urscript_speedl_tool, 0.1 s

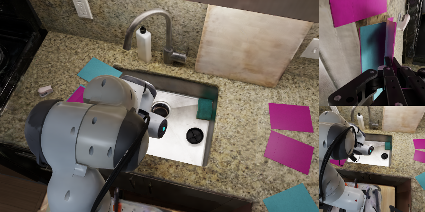R -255 976 494, -78 43 45, -37 -90 23, 2. Camera 1023, 0 89 46, 100 0 0

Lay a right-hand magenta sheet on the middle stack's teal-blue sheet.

speedl(in_tool([0.000, 0.000, 0.000, 0.00, 0.00, 0.00]), a=5)
rq_move(255)
